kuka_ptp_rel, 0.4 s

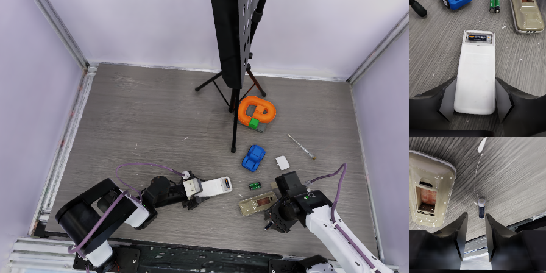R joints 20 73 37 -52 0 68, 149 -213 29, 2 1 -100, -73 -68 -3, 28. L joints -39 108 19 70 29 10, 239 14 18, 34 -89 -29, -93 -36 1, 55. Camera 61 6 892, 40 2 -92, 7 -100 1

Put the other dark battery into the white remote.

R: PTP_REL {A1 0.26, A2 0.77, A3 -0.59, A4 1.12, A5 0.34, A6 0.41}
R: GRIP(28.0)
L: GRIP(15.8)
